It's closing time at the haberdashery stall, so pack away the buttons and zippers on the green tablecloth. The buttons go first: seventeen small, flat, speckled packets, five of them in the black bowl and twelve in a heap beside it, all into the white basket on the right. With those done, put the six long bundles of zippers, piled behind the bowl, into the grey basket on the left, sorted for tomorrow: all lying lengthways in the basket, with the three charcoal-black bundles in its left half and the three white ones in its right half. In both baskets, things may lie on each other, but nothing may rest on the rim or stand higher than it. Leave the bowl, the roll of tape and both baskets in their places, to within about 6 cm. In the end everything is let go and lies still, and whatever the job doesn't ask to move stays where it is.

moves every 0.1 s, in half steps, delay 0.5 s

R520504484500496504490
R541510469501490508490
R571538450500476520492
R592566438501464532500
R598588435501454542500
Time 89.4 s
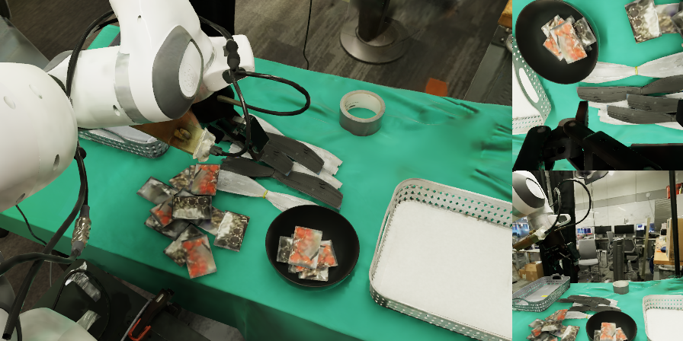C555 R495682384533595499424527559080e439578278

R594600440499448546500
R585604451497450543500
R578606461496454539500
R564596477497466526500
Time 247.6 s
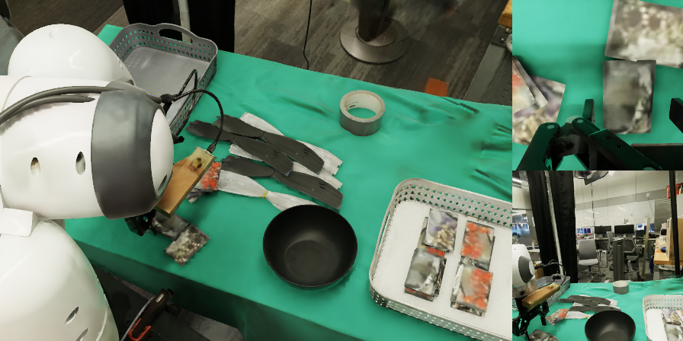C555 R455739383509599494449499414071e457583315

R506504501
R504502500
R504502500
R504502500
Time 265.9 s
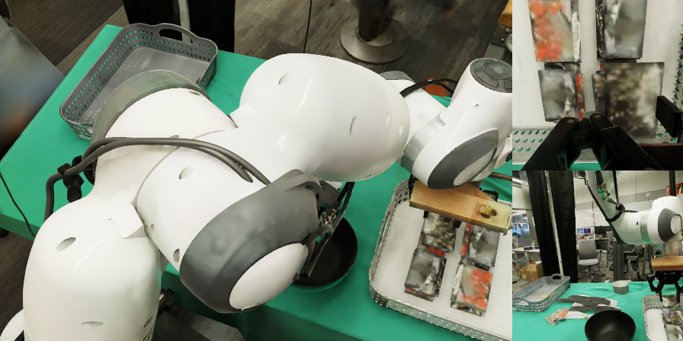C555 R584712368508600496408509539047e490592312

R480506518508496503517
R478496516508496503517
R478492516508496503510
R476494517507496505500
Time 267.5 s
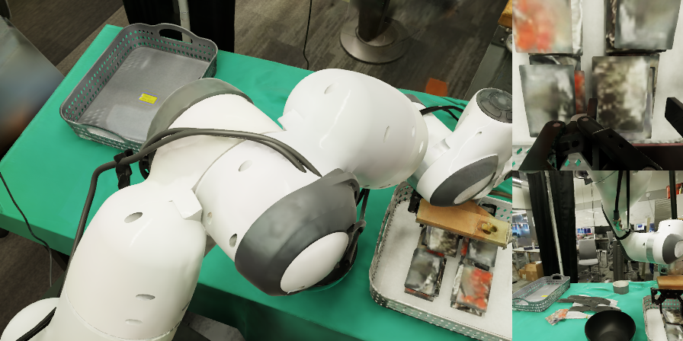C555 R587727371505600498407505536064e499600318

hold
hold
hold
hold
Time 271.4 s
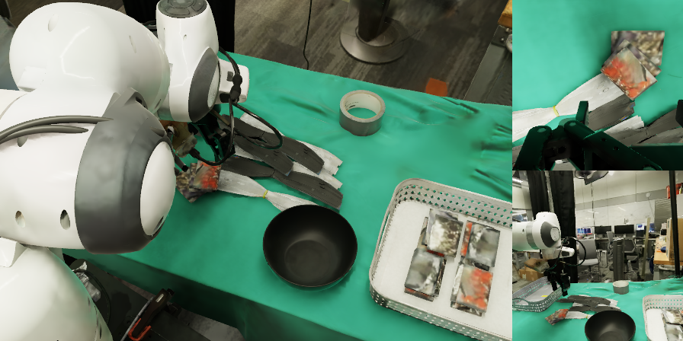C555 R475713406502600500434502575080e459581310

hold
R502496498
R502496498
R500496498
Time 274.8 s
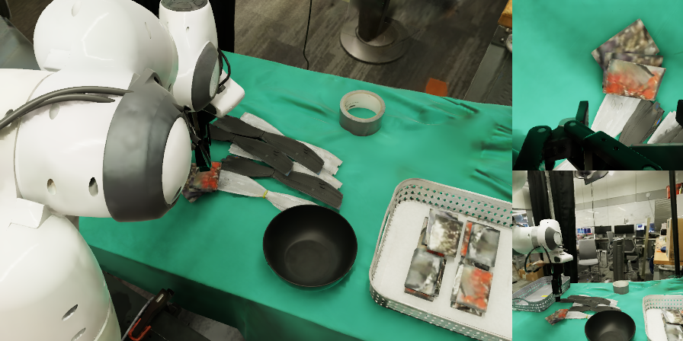C555 R475718408499599489492511599080e461585317

R496512521501506506500
R498512516500504504500
R499510512
R501508506
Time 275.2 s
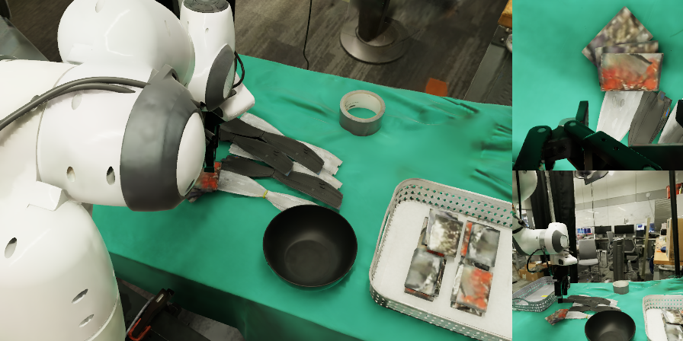C555 R478721409495599487506513599080e463587321

hold
hold
R502496498
R502496498
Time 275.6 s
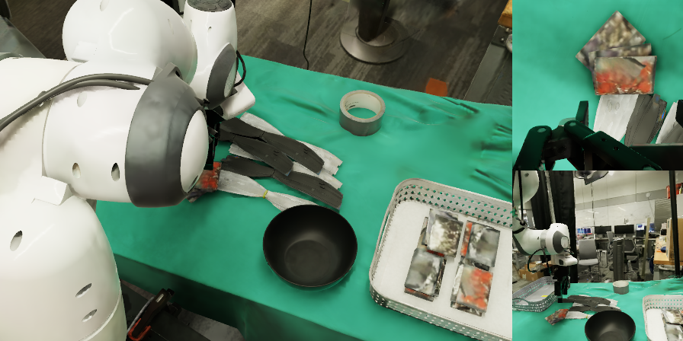C555 R477722411493599488508513599080e464588323

R502496498
R500496498
R500496498
R500496498
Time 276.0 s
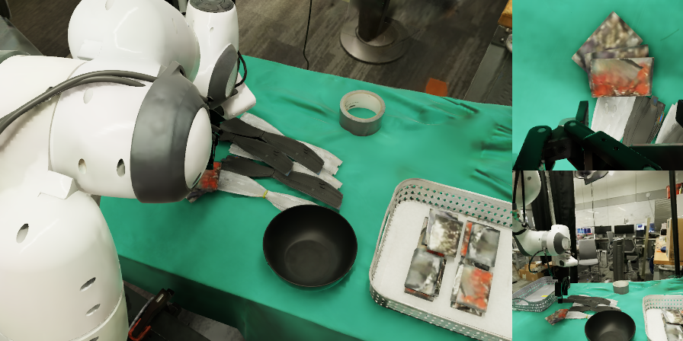C555 R477723412493599488509513599080e464589324

R500496498
R500496498
R500496498
R500498496
R500498496
R500500496
R500500496
R499502494
R493518493
R485534492
R481554492502500498500
R477568496504500496500
R480572502
R486568503
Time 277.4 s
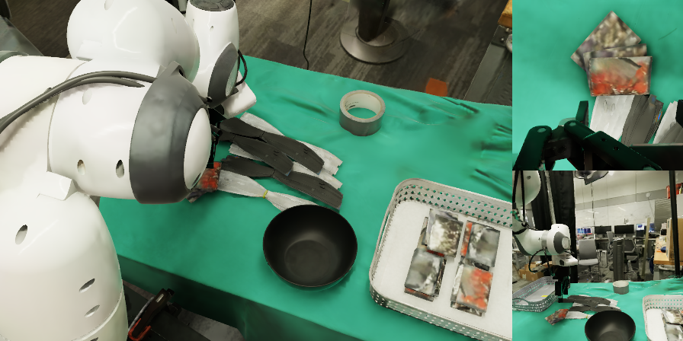C555 R478723412493599488509513599080e464588324

R495558507
R501550508
R503540510
R503534510
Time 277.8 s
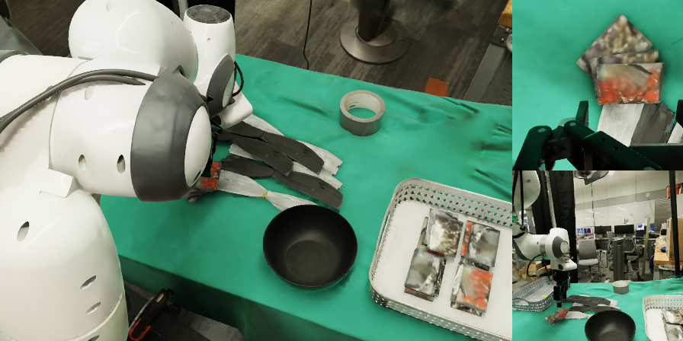C555 R475728409493599488509513599080e464589325

R503530510
R503526510
R503522510
R503520510
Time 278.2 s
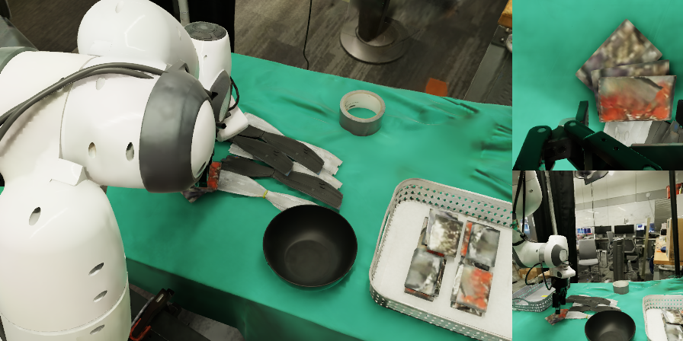C555 R474735408492599488509513599080e465591328

R505518510
R505516510
R503514508
R501510506
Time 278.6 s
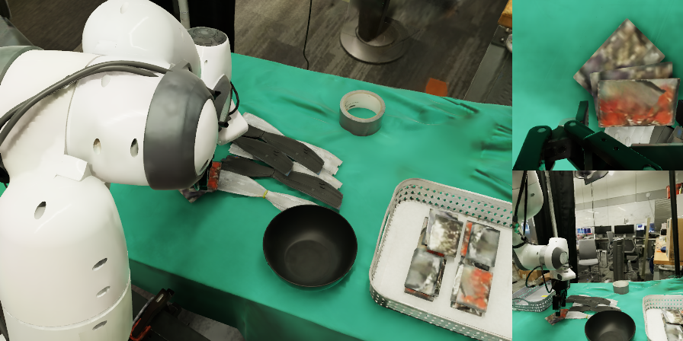C555 R474737408492599488509513599080e465592330

R501506506
R502500504
R502498504
R502496504
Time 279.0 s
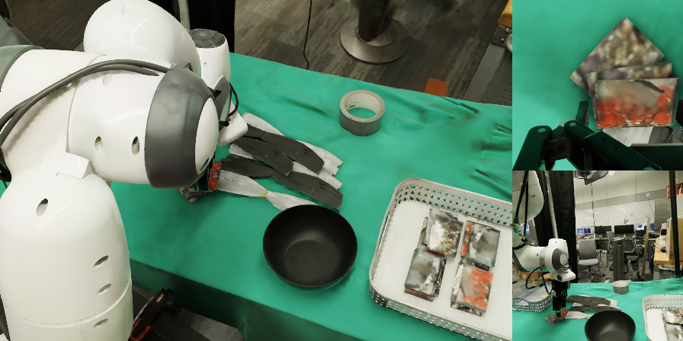C555 R474738409493599488509512599080e465593330

R500496504
R500498504
hold
hold
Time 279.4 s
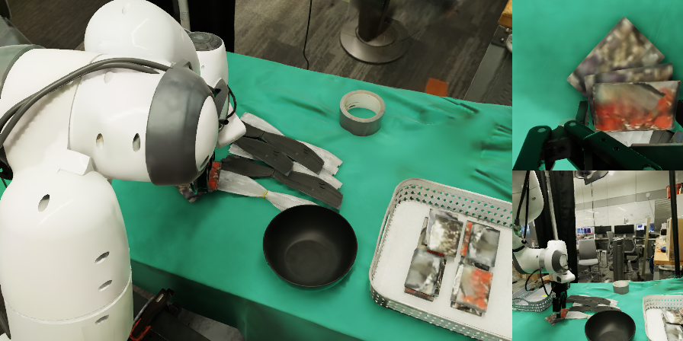C555 R474739409495599489509512599080e465593331

hold
R500504500
R500508502
R500512500
R500512500
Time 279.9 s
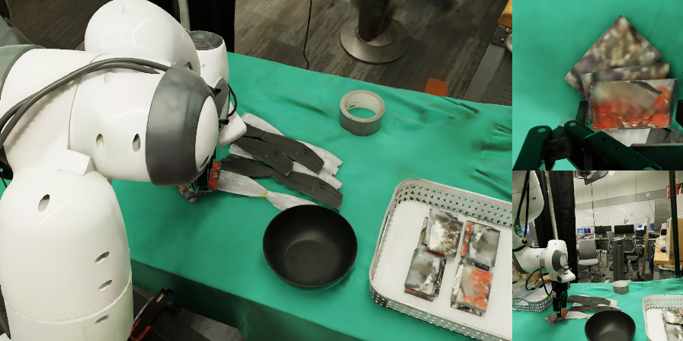C555 R474739410495599489509511599080e465593331

R500512500
R500508500
R500506500
R500504502
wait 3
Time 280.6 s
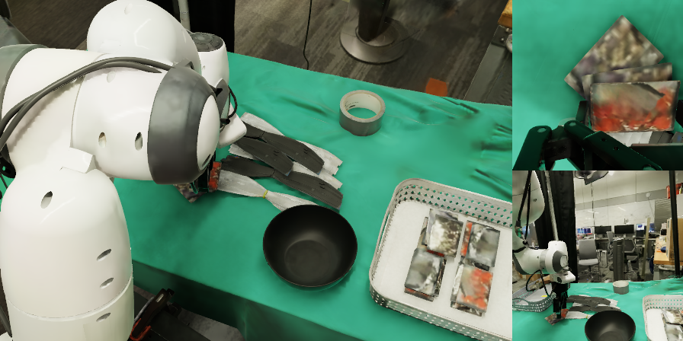C555 R474740410494599488509512599080e465594332

hold
R500502502500498500476
R500502500500498500476
R500500500500500500479
R500502498500500500481
R500502498500500500482
R500502498500500500482
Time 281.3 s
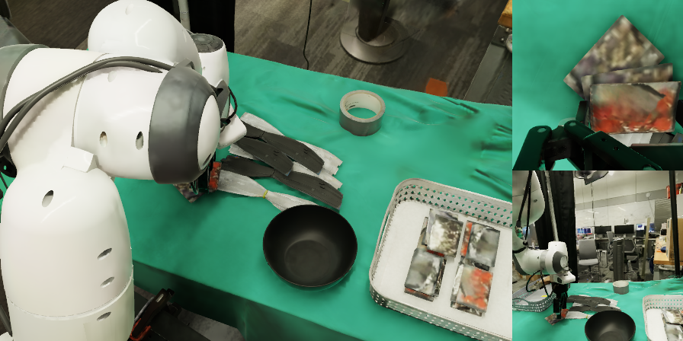C555 R474741410494599488509512599080e465594332

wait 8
R502478502
R504454504
R526422499500496500490
R548392493500492500490
R584372477500472500490
R615364462500454500490
R639374445500434500490
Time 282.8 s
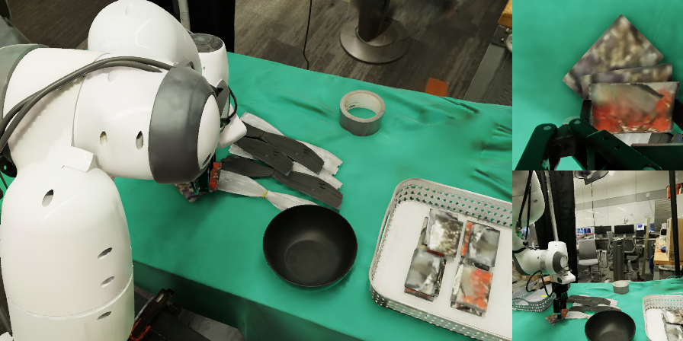C555 R474741410495599489509512599074e465594332

R650386436502420500490
R651404429502410500490
R647418426502404500490
R645430424502402500490
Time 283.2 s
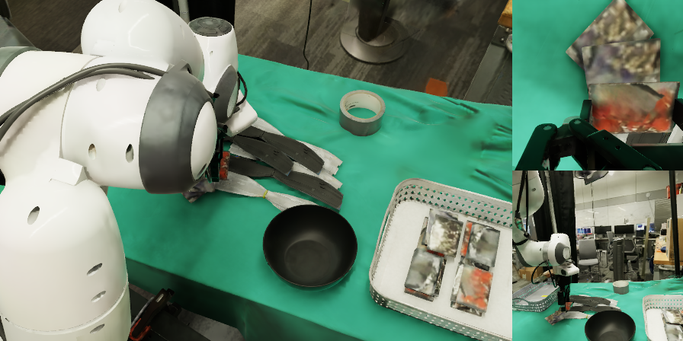C555 R482730410496599490502511599074e465590327

R645436422502400502490
R647442422502404502490
R651446423502408502490
R653450429502420502490
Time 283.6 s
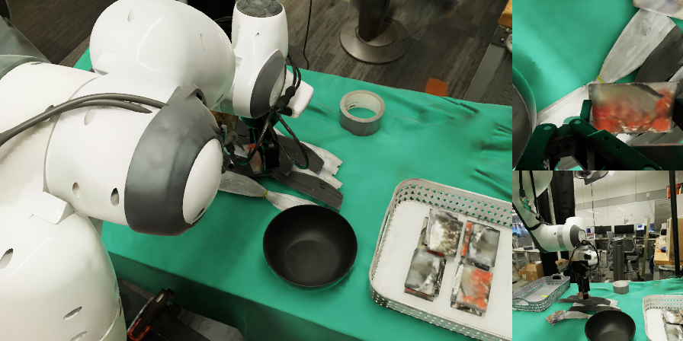C555 R506716404501600492465508593074e468585317

R656454437504432504490
R657464441502456504490
R657474447503474506490
R658488451501488508490
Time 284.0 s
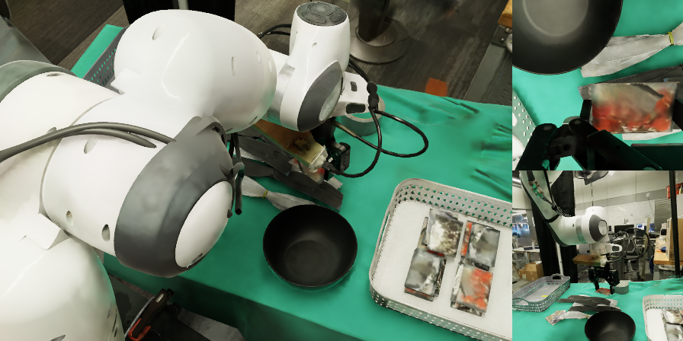C555 R530710394505600494425507566074e471584311

R660500455501492508490
R662514458501496508490
R665524462503496508490
R652538470503496508490
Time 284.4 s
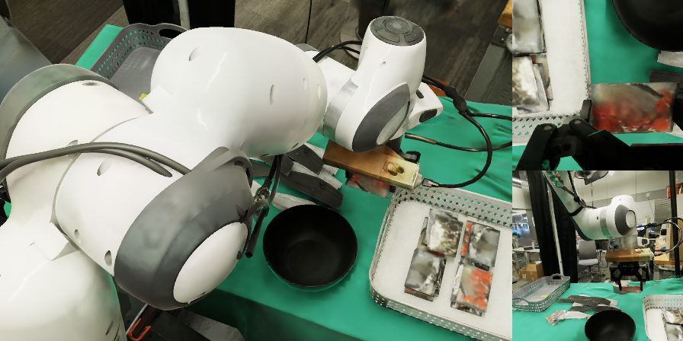C555 R555704381508600497409509541074e477584308

R640548475503496508490
R615560488503496508490
R594568496505498508490
R565566505505498508490e570566511
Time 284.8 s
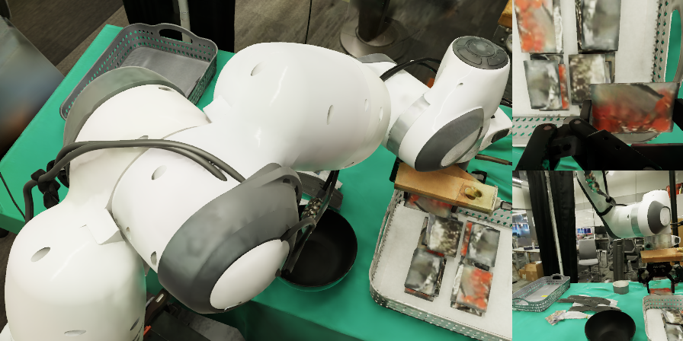C555 R579705371508600496408509538074e487589311

R543562511507498505490e555554506
R526546517507498505490
R518532516506496503490
R505512513506496503514
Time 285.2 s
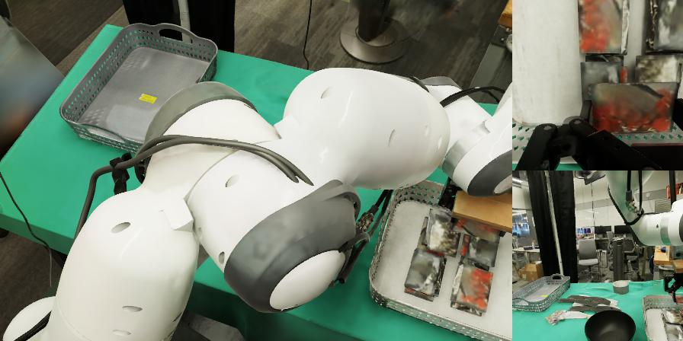C555 R598712365508600496408509537074e498598314

R495498507508496501507
R495488507508498501506
R494484505508498501500
R492484503506498503500
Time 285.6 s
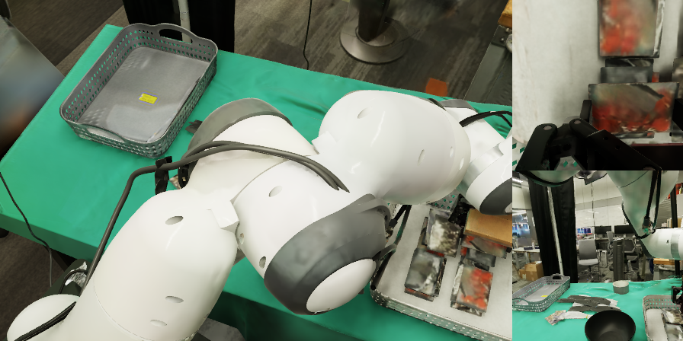C555 R605724363506600495408507538074e506606317

R490484503506498503500
R490484503506498503500
R490484503506498503500
R492484503506498503500
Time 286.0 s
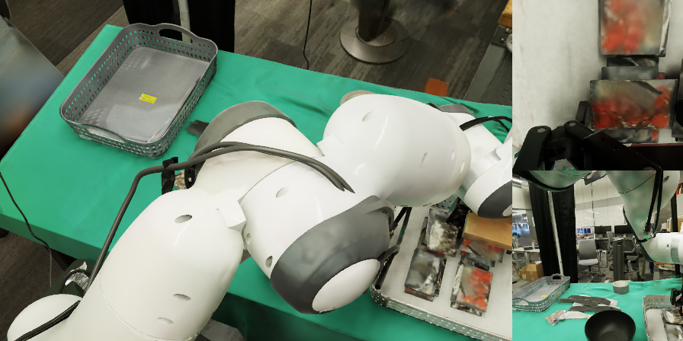C555 R605728364506600495408508537080e508608318

R492486501
R490490501
R490494501
R492500501
R494502501
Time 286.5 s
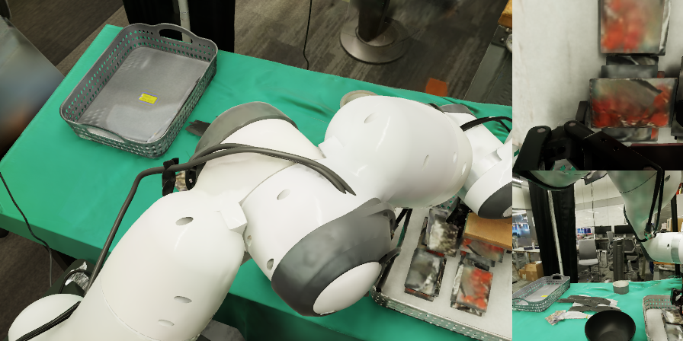C555 R605727364506600496407507537080e508608317

hold
hold
hold
hold
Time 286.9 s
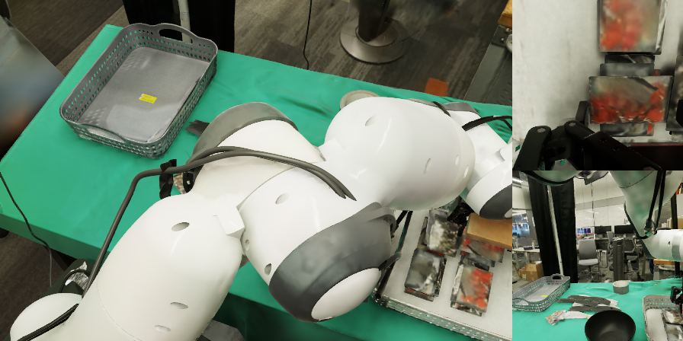C555 R605726364505600498407506537080e508607316

R498466502
R492434503
R463398516500510498500
R433378529502518496500
R389388548505540493500
R354408560507560491500
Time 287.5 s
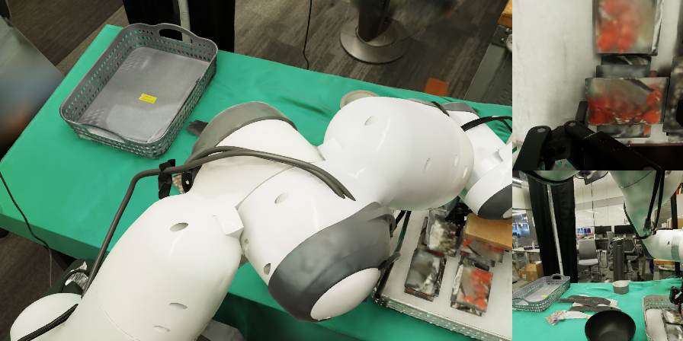C555 R604726364505600498407505537080e507606315

R332440564509578487500
R328462563510588483500
R335484556508590479500
R386494528504568481500
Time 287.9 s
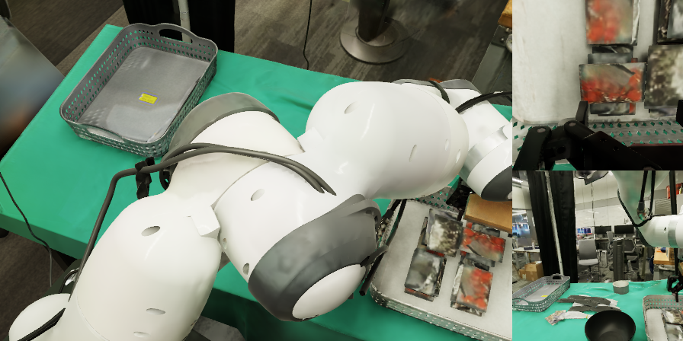C555 R600713367505600499409505541080e501600314

R398496527504566479500
R441496512502550482500
R426500526502556480500
R446498524502544484500
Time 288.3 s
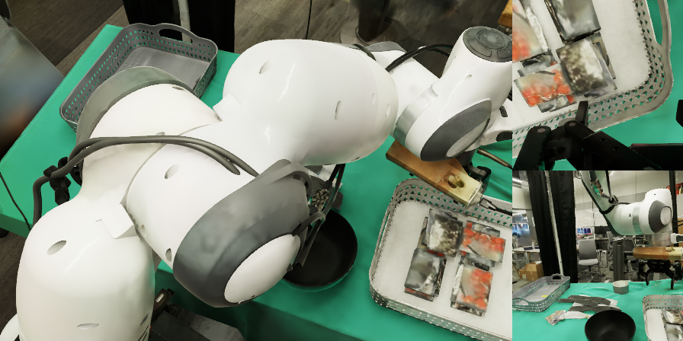C555 R576703381509600502429505571080e486589311

R422502539502552482500
R443498530502540484500
R416504541500544482500
R391508550498550482500
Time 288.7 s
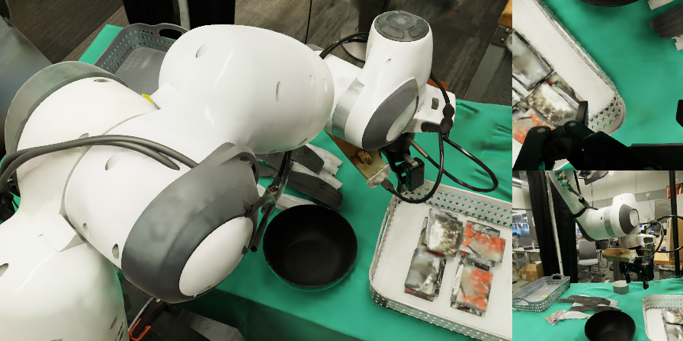C555 R559703386514599499452508587080e477585309

R362516559498538484500
R344520567499524488500
R342526561499512490500
R345528555499508492500
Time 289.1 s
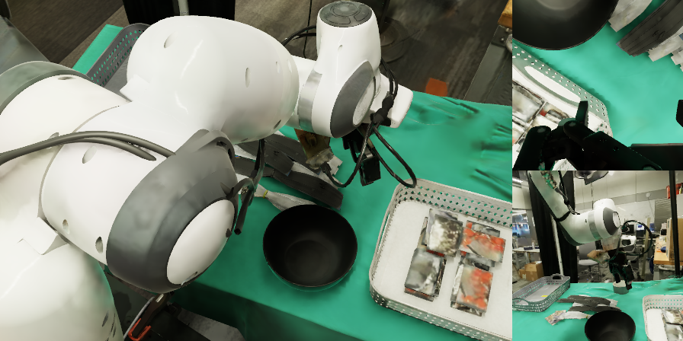C555 R545704392520598495476509597080e471583310

R348534548499506492500
R348538546499504492500
R353544540499504492500
R359548535499504492500
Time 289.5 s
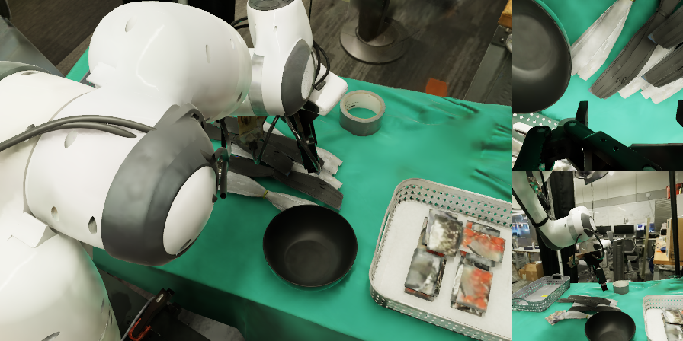C555 R523707401522597492492510599080e467583312

R374548526499504492500
R388546520499504492500
R409544512501504492500
R424544508501504492500
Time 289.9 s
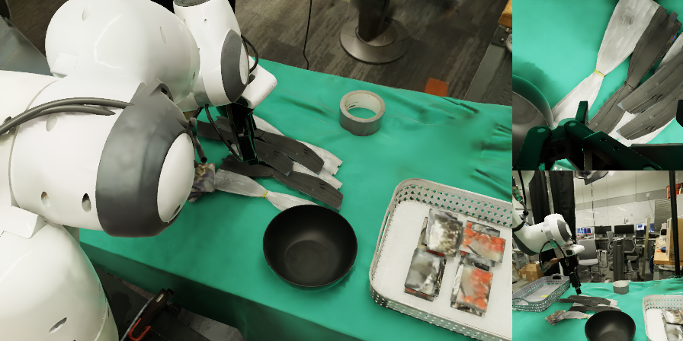C555 R496712407522597491494511599080e462584315

R459532508501504492500
R483520512503502494500
R502510518503502494500
R508506519503502494500
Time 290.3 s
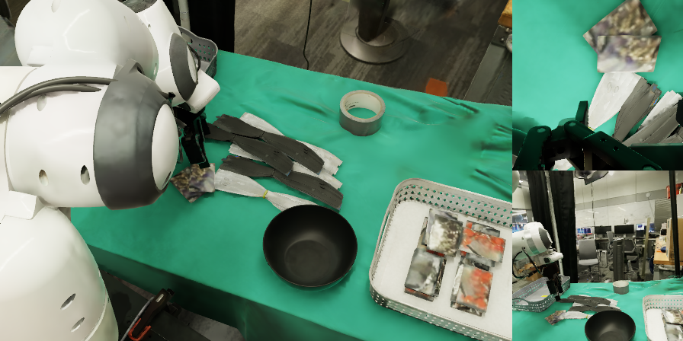C555 R474719409522597490494511599080e457585319

R508504519505502493500
R508504519505502493500
R506506519
R504506516
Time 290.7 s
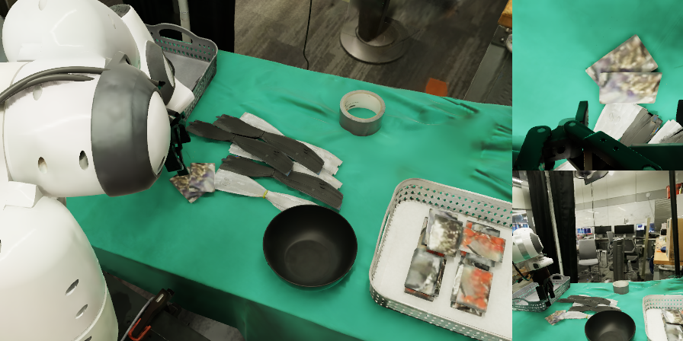C555 R465723408523597489495513599080e456586321

R501504514
R501502510
R501500508
hold
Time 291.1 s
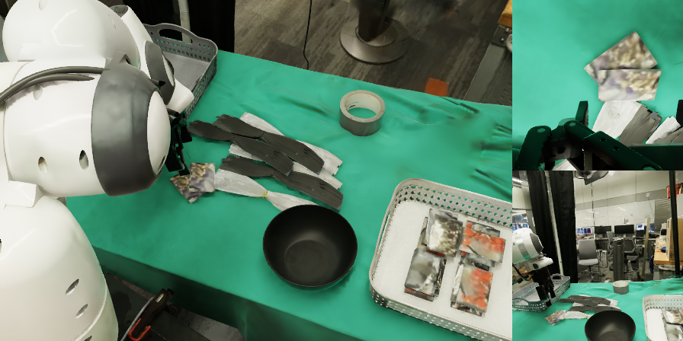C555 R466723409525596490496512599080e456586322

hold
hold
hold
hold
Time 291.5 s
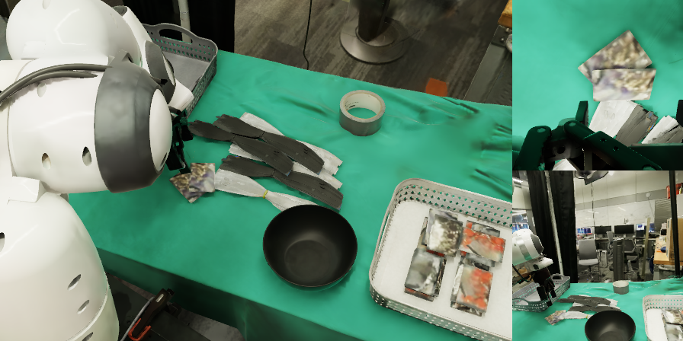C555 R466724410526596491496511599080e456587323

hold
hold
hold
hold
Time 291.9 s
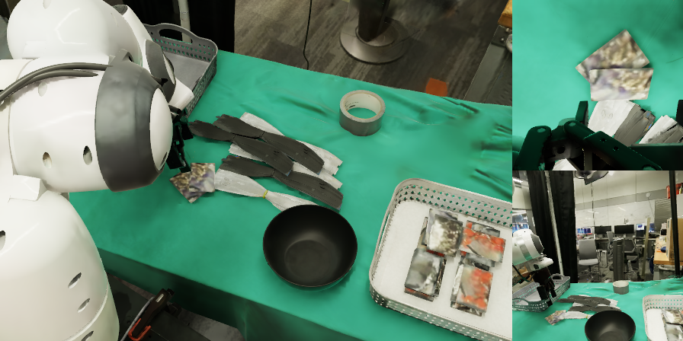C555 R466724411526596491496511599080e456587323

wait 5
R502504496499500506500
R504508496499500510500
R508512495498502516500
R510518495498502522500
R512522497499502526500
R512524497499502530500
R512524497497502532500
R508524497499502532500
R504524500499502532500
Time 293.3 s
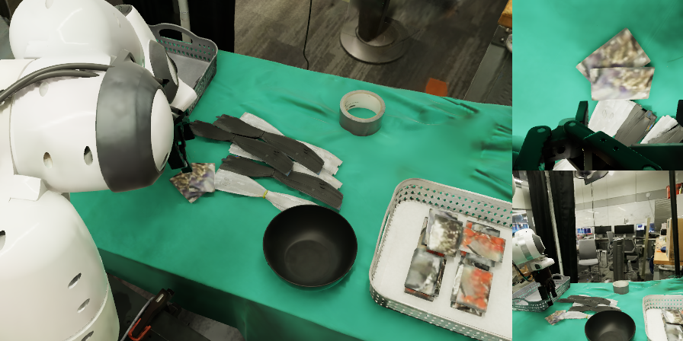C555 R467724411524597490496511599080e456587323

R502524502499502530500
R498524504501500526500
R497522506501500524500
R493526509502500518500
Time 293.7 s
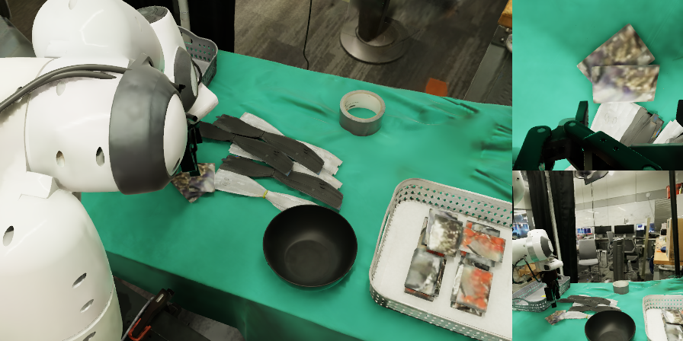C555 R471727410512599489497512599080e459588324

R489530509501500514500
R487536509503500510500
R485540508503500510500
R485536508503500508500
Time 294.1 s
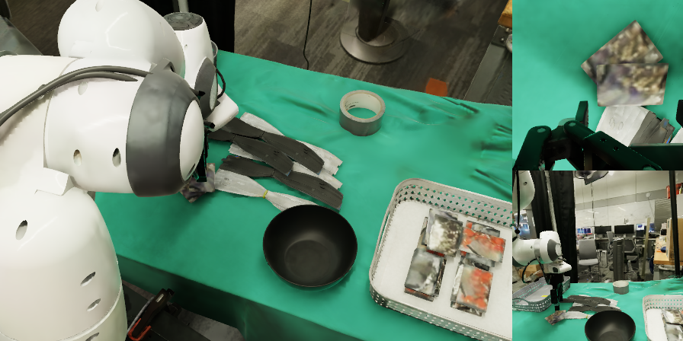C555 R473730408501599487496513599080e463589325

R487534505501502508500
R488526505501502508500
R490520505503502506500
R491514507503502506500
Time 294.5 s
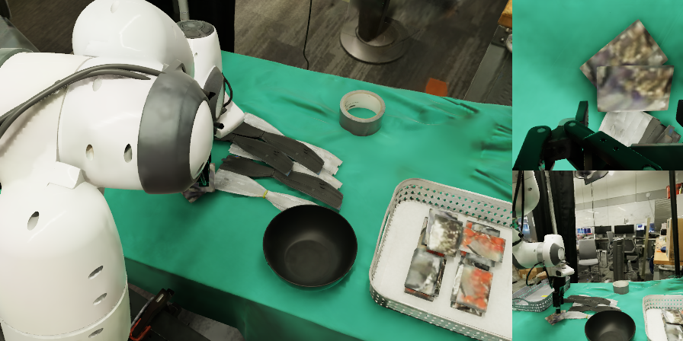C555 R473734408497599487496513599080e464591328

R491512507503502506500
R493508507503500506500
R493506507503500506500
R493504507
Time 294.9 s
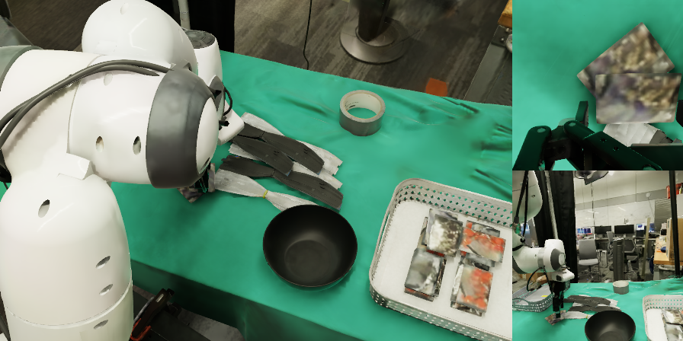C555 R472739408496599487496513599080e465593330

R492502505
R492502505
R492502505
R494502503
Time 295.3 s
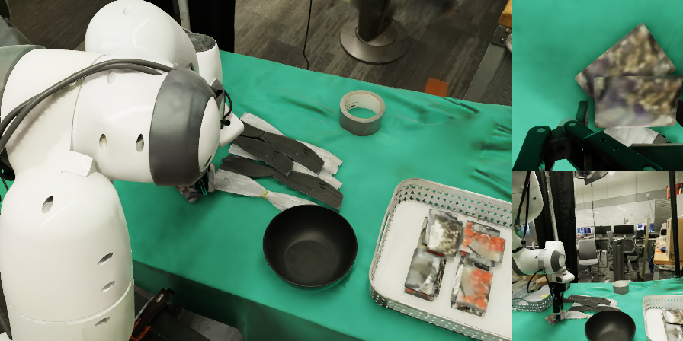C555 R472740408496599487496512599080e466593331

R498500502
hold
R500504502
R498508504
R498510504
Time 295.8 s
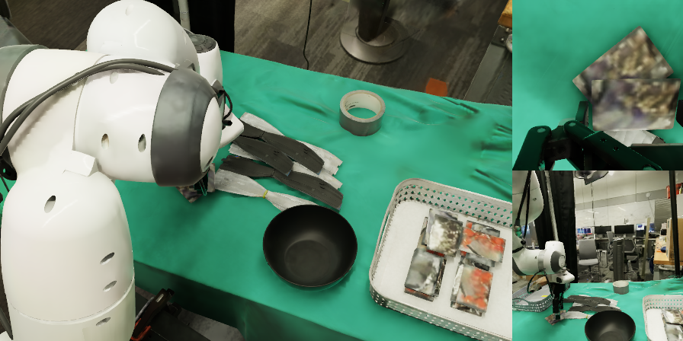C555 R472740408495599488495511599080e466593331

R498512502
R500510502
R500506500
hold
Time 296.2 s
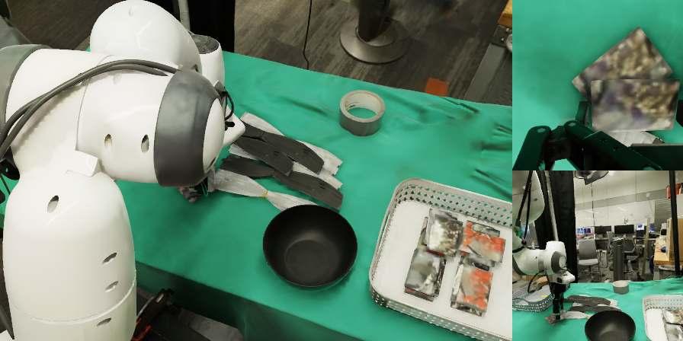C555 R471740409494599489495511599080e467594331

hold
hold
hold
R500500502500500498476
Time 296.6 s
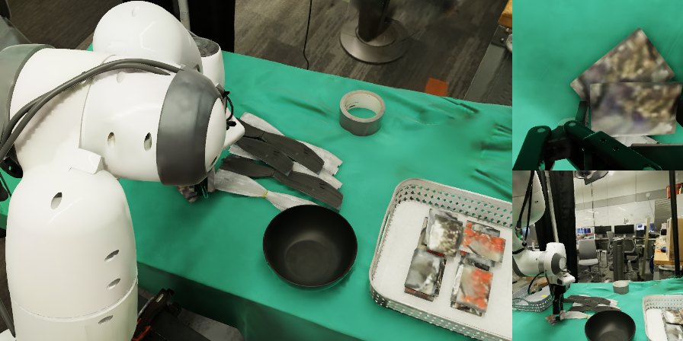C555 R471742408493599489495511599080e467594332

R500500502500500498476
R500500502498500498478
R500500500498500498481
R500500500498500498481
R500500498498500498481
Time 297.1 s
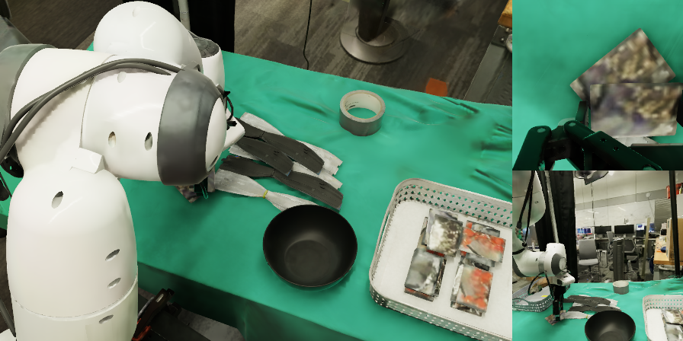C555 R471742409493599489495511599079e467594332

hold
R502500496
R504500496
R506500495
R504500498
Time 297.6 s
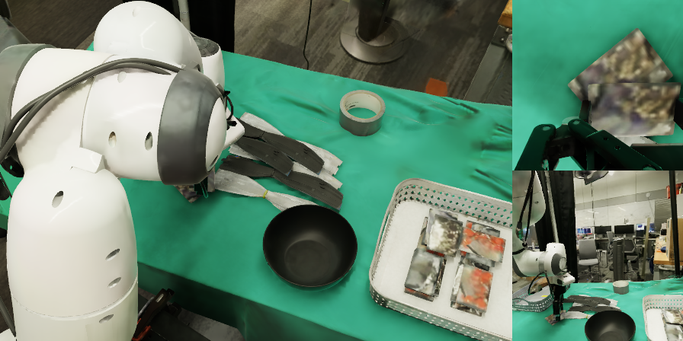C555 R471742409493599489495511599075e467595332

R504500498
hold
hold
hold
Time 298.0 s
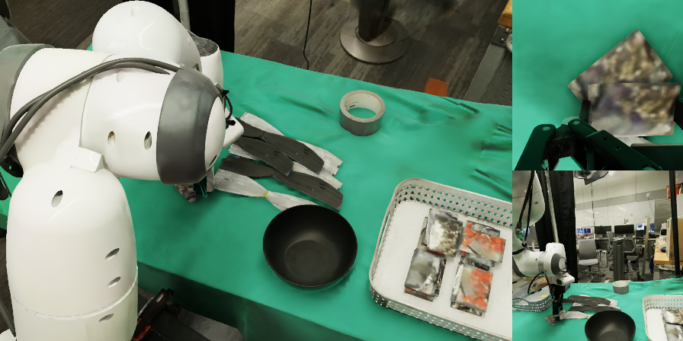C555 R471742409493599488495511599075e467595333

R504476502
R507450505
R519412506502498500490
R531378505502494500490
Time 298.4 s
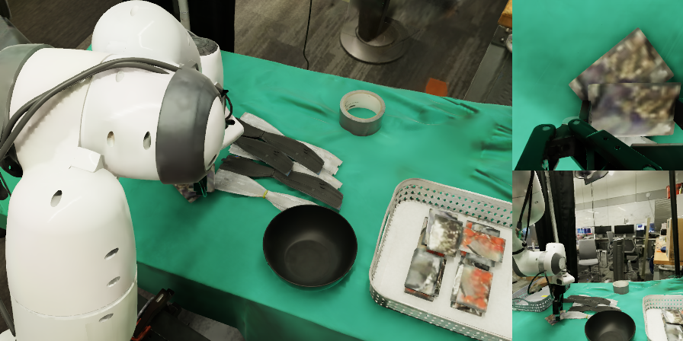C555 R471742409494599488495512599075e466595333

R561352491504476500490
R588340478506458501490
R619352463506440501490
R638370451506428501490
